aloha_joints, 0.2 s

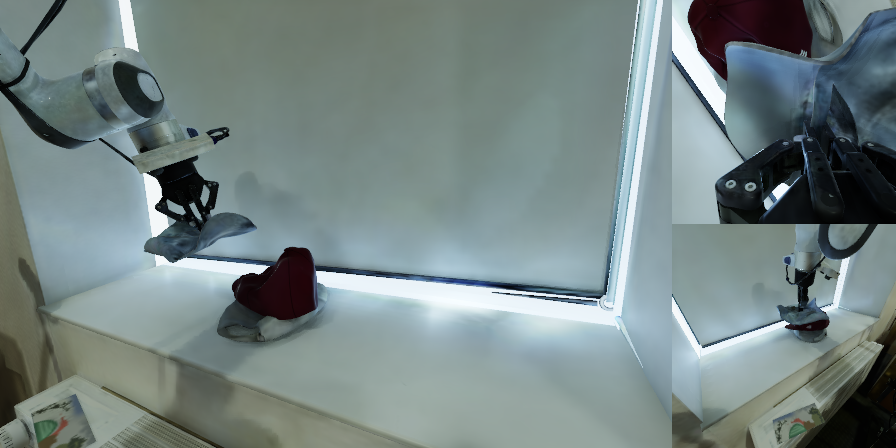R joints 0 14 6 -118 -24 142 -24, 634 25 199, 21 -21 -95, -68 67 -30, 11. Camera 57 -441 339, 94 28 -21, 28 -96 -5
[-0.005, 0.238, 0.103, -2.059, -0.411, 2.476, -0.422, 0.13]

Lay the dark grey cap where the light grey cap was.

[0.035, 0.292, 0.118, -2.009, -0.432, 2.479, -0.383, 0.00]
